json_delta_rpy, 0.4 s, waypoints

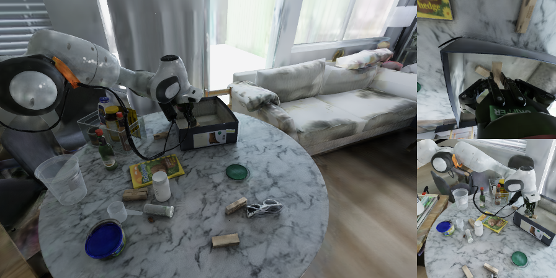R 853 2 65, 28 0 -96, 48 87 13, 25. Camera 216 -545 561, 67 48 -56, 58 -82 0

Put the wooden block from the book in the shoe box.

{"arm": {"position": {"x": 6.1, "y": 1.8, "z": -18.0}, "rotation": {"roll": 0.3, "pitch": -1.8, "yaw": 0.3}, "grip": 0.00}}
